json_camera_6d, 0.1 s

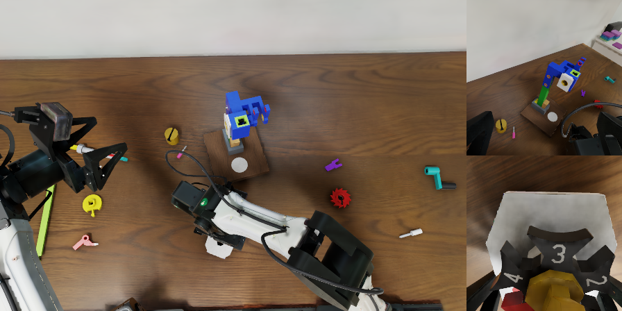R -22 193 897, 5 39 92, 93 31 -18, 72. L -213 -33 595, 67 -51 54, 74 52 -43, 82. Camera 932, 0 -38 -93
{"right": {"position": [-0.022, 0.193, 0.897], "rotation": [0.361, -0.864, 0.352, 0.931, 0.315, -0.184], "gripper": 0.072}, "left": {"position": [-0.213, -0.033, 0.595], "rotation": [0.066, -0.685, -0.726, 0.737, 0.523, -0.427], "gripper": 0.082}}

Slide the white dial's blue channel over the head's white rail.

{"right": {"position": [-0.028, 0.163, 0.850], "rotation": [0.388, -0.867, 0.314, 0.921, 0.378, -0.093], "gripper": 0.032}, "left": {"position": [-0.211, -0.032, 0.593], "rotation": [0.070, -0.680, -0.730, 0.734, 0.531, -0.424], "gripper": 0.083}}
